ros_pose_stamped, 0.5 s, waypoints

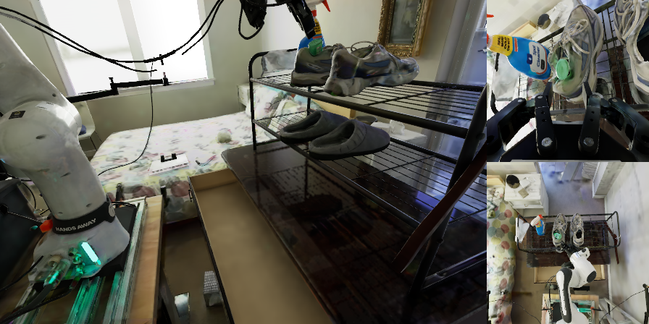R 622 74 473, 62 45 -64, 1 -82 -57, 45. Camera 280 -556 444, 20 88 -44, 96 -26 -9
pose: {position: {x: 0.6217, y: 0.0738, z: 0.4728}, orientation: {x: -0.901, y: 0.096, z: -0.314, w: 0.285}}
gripper: {position: 0.0453}

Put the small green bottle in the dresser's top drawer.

pose: {position: {x: 0.6729, y: 0.1130, z: 0.4339}, orientation: {x: -0.895, y: 0.115, z: -0.317, w: 0.291}}
gripper: {position: 0.0448}
